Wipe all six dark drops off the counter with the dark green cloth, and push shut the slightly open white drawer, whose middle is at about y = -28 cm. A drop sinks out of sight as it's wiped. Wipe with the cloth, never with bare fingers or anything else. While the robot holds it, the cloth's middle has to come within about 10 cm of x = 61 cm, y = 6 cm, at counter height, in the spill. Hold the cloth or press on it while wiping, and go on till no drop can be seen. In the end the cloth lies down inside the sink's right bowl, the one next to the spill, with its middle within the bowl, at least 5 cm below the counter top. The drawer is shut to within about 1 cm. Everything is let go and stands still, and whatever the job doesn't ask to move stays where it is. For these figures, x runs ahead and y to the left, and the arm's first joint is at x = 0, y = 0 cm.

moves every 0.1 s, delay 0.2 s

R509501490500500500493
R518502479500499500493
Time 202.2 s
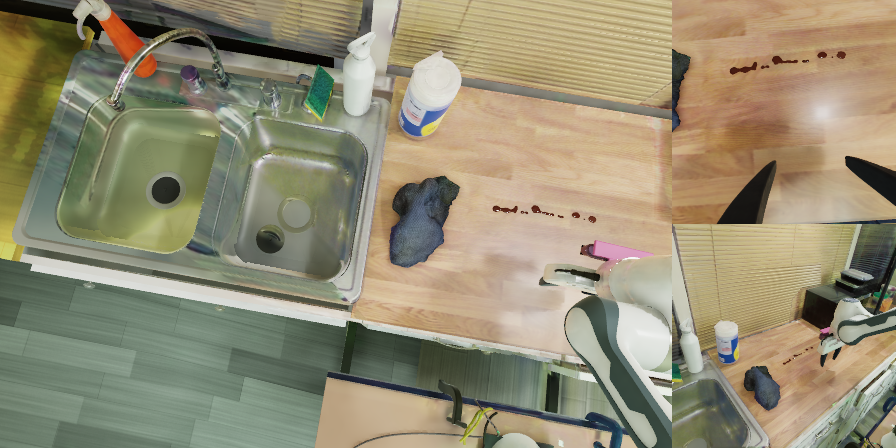C579 R626730260500600501597501478090e610613155

R535503461500499499483
R549502446500498499487
R558499435501497498481
R560497429502497497486
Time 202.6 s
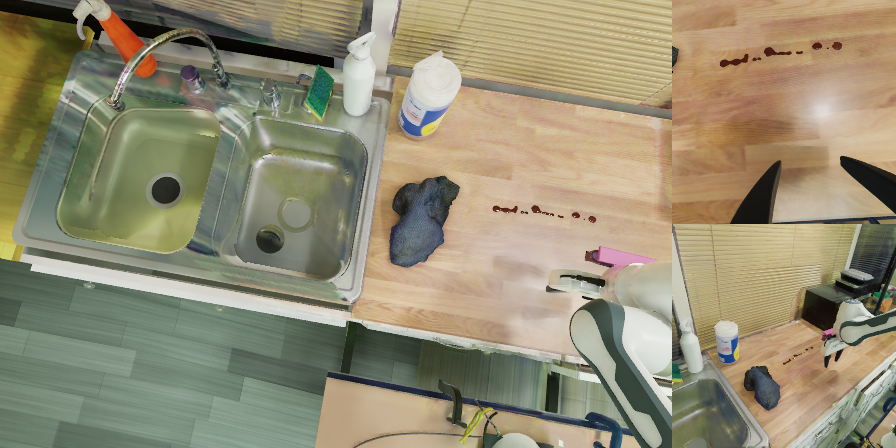C579 R633733254498600499597501477072e610613152

R559496427502496496480
R556497426502496496486
R555498427502496496480
R555499428502496497486
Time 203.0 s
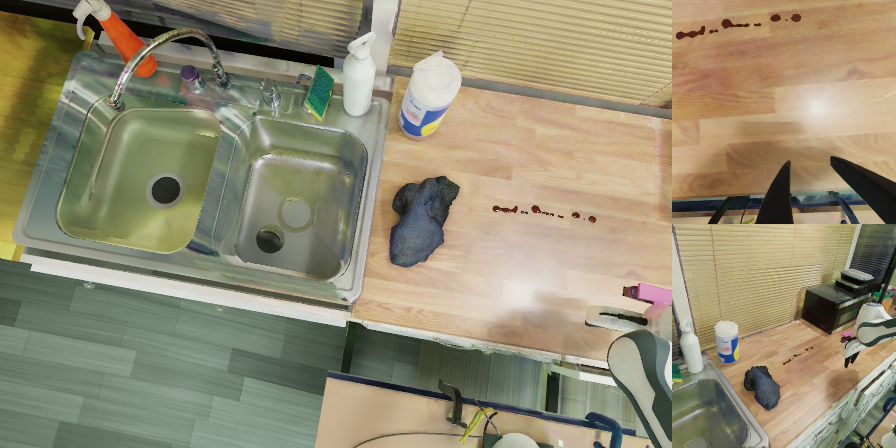C579 R652734235499600498598500479046e607614142

R555499429502496497481
R555499431501496497487
R553503433501496497482
R552506435501496497488
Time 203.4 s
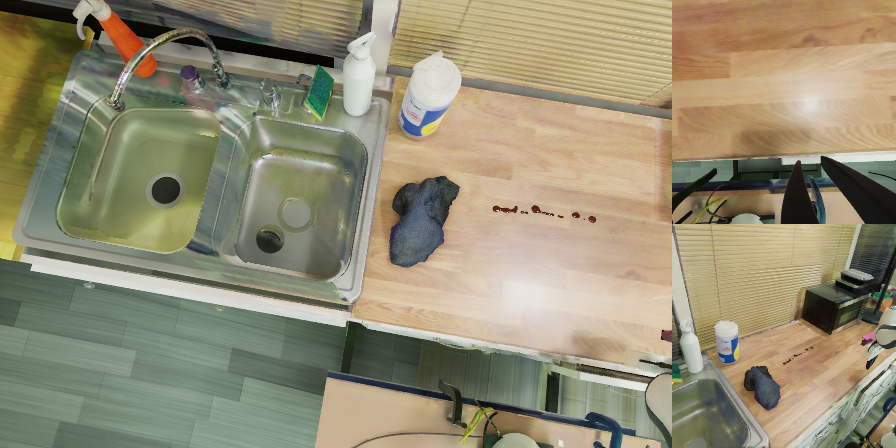C579 R669736214501600498598499481021e604616134

R546521444501496497491
R540536453501497497500
R527553468500497498495
R518566480498497499500
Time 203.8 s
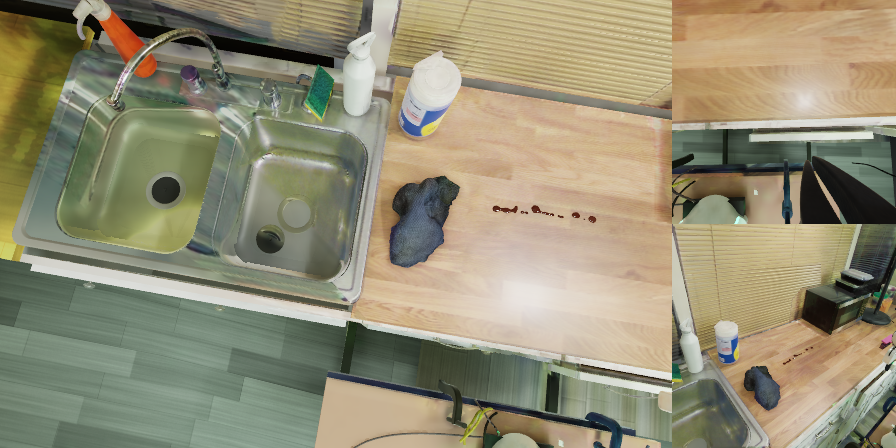C579 R684740197503600501598497483001e604616135

R512572488497497500500
R510575492496497500500
R509568499496498501500
R508561506497498501500
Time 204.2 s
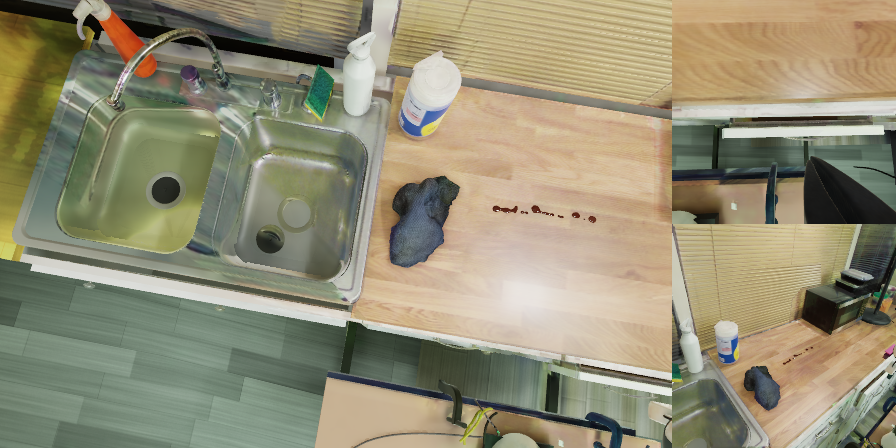C579 R688758192505600502599496484000e616614147

R509540513497499501500
R512523518
R513509522
R512501524
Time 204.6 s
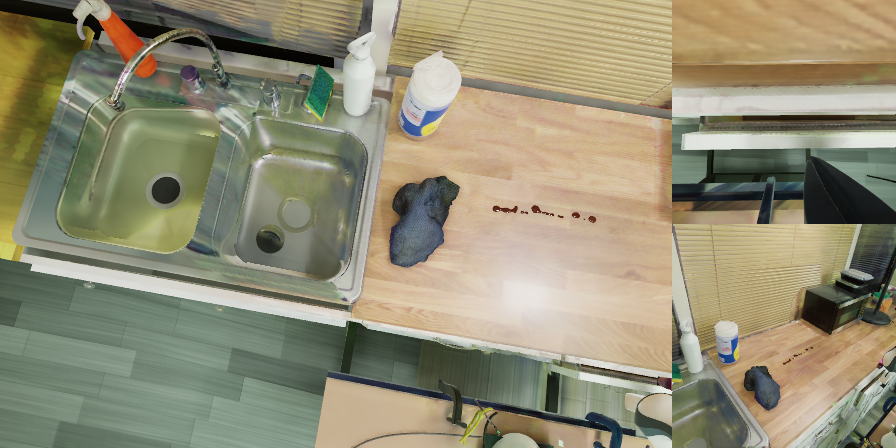C579 R688773194503600499599497485000e631615164

R509498525
R507498527
R506498524
R505498520
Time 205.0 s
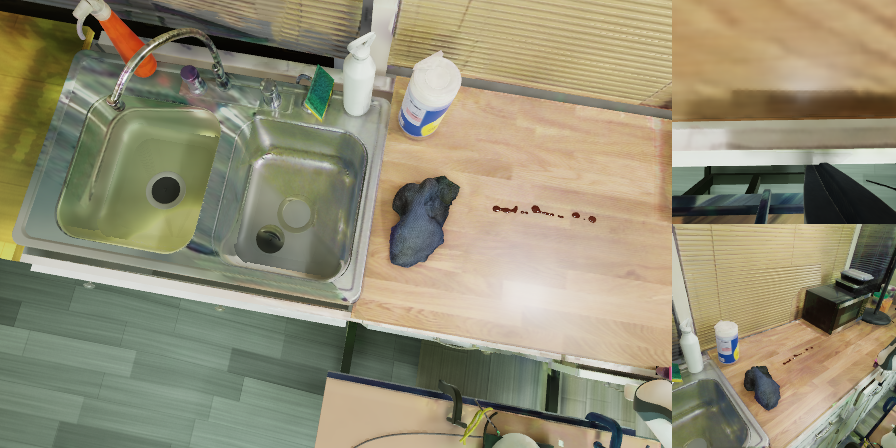C579 R690773198504600498599496485000e633616170

R505498515
R504498512
R503498510
R503498510
